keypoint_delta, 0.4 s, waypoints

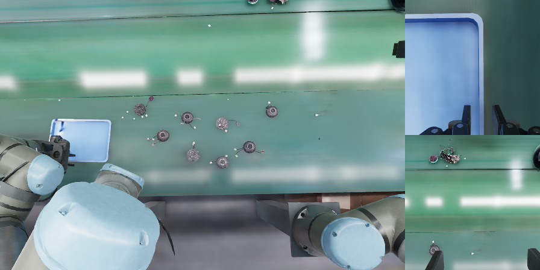R 390 437 245, 0 88 48, 100 -2 3, 88. L -447 825 77, 10 99 0, -2 0 -100, 26. Camera 862, -2 98 19, 100 2 0

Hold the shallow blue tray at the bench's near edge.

L501508500500500504499500495
